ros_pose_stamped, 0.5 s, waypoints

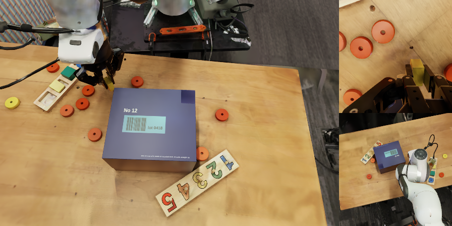R 499 -195 56, 2 -1 -100, -66 75 -2, 16. Camera 847 -32 556, -45 1 -89, 2 100 1
pose: {position: {x: 0.4989, y: -0.1951, z: 0.0557}, orientation: {x: -0.352, y: 0.936, z: -0.008, w: 0.005}}
gripper: {position: 0.0157}

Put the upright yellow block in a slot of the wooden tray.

pose: {position: {x: 0.5115, y: -0.2813, z: 0.0717}, orientation: {x: -0.034, y: 0.999, z: 0.000, w: -0.002}}
gripper: {position: 0.0001}
